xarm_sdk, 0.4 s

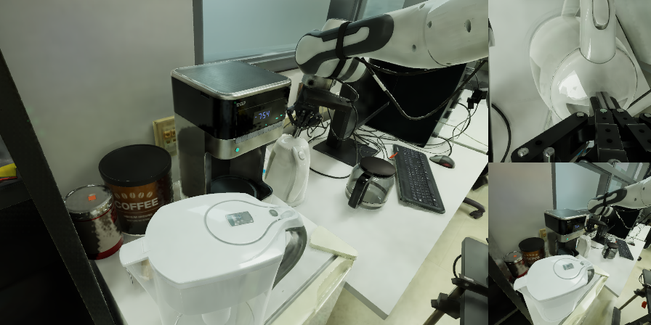R 740 -231 257, 15 10 -98, 71 68 18, 0. Camera 433 525 660, 46 -69 -56, -81 -59 7
arm.set_servo_cartesian([739.5, -231.0, 256.6, 169.7, 2.0, 133.8])
arm.set_gripper_position(0)

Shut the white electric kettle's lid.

arm.set_servo_cartesian([731.0, -220.4, 274.7, 171.6, 6.6, 134.0])
